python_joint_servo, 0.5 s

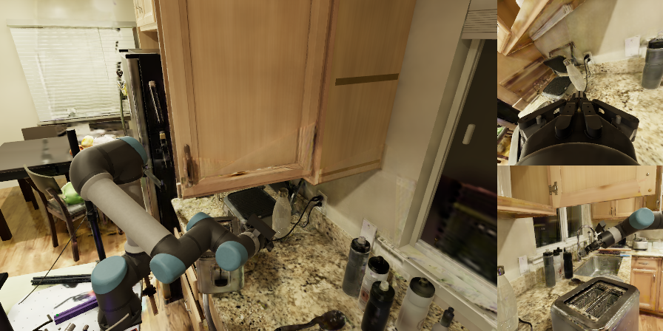R joints -237 -92 115 -94 -24 -84, 523 -146 284, 70 60 -39, 46 -79 -41, 1. Camera 127 -846 919, 39 82 -42, 90 -43 0
arm.servo_j([-4.138, -1.610, 2.011, -1.648, -0.420, -1.461])
arm.gripper.move(0.001)

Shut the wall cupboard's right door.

arm.servo_j([-4.167, -1.478, 1.426, -1.069, -0.592, -1.887])
arm.gripper.move(0.000)
